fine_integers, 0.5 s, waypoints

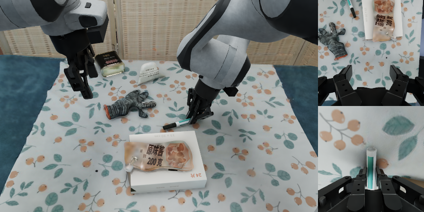R 547 -142 23, -11 29 -95, -93 -36 0, 15. L 433 145 262, 0 -18 -98, -100 0 0, 70. Camera -57 3 679, 71 -4 -71, -2 -100 4
54663,-14161,2318,-24215,16697,3838,1505,43330,14525,26212,21273,-21306,1927,6994

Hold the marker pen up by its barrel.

54673,-14160,2320,-24223,16706,3864,18,52272,6144,21469,20675,-20143,3546,5703
